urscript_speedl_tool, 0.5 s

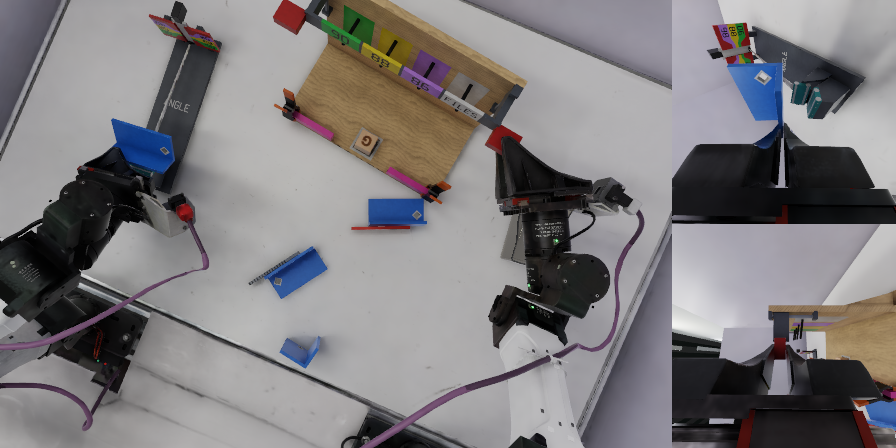R 230 651 124, -9 0 100, -1 100 0, 18. L -332 749 129, 19 66 72, -14 75 -65, 5. Camera 865, 0 100 3, 100 0 0

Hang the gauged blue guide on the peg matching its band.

speedl(in_tool([0.000, 0.000, 0.000, 0.00, 0.00, 0.00]), a=5) # right
rq_move(206) # right
speedl(in_tool([0.245, -0.044, 0.048, 0.21, 0.34, -0.75]), a=5) # left
rq_move(255) # left
